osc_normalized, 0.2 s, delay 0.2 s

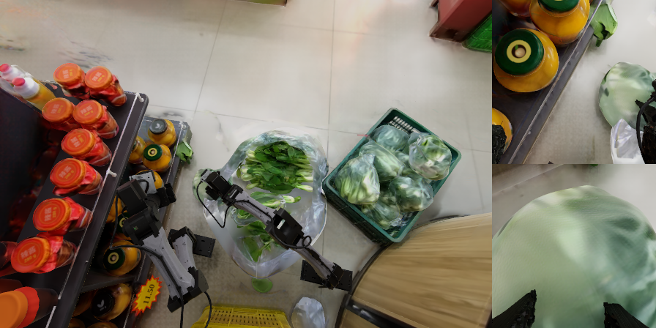R 279 285 116, 28 59 -76, 90 -43 0, 35. L 147 410 389, 51 30 -81, 51 -86 0, 93. Camera 19 46 1213, 34 8 -94, 22 -98 -1

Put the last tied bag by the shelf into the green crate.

[0.009, -0.004, 0.000, 0.000, -0.005, -0.004, 0.56, 0.000, 0.000, 0.000, 0.000, 0.000, 0.000, -1.00]
